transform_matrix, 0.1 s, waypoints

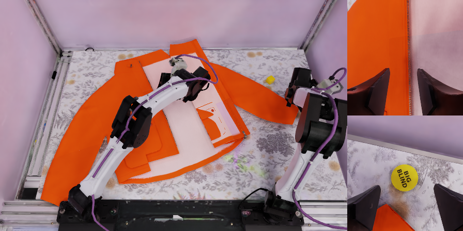R 393 -525 55, 18 -81 -56, -97 -25 3, 80. L 462 73 67, 61 59 -53, 33 -80 -50, 39. Camera -173 0 971, 50 2 -86, 1 -100 -2
right matrix: 0.166 -0.969 0.185 0.393 -0.536 -0.246 -0.808 -0.525 0.828 0.035 -0.559 0.055; gripper: 0.080
left matrix: 0.717 0.333 0.612 0.462 -0.128 -0.800 0.586 0.073 0.685 -0.498 -0.531 0.067; gripper: 0.039

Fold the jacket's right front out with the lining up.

right matrix: 0.167 -0.968 0.189 0.394 -0.541 -0.250 -0.803 -0.525 0.825 0.032 -0.565 0.056
left matrix: 0.711 0.334 0.619 0.462 -0.124 -0.806 0.579 0.073 0.692 -0.488 -0.531 0.068; gripper: 0.040
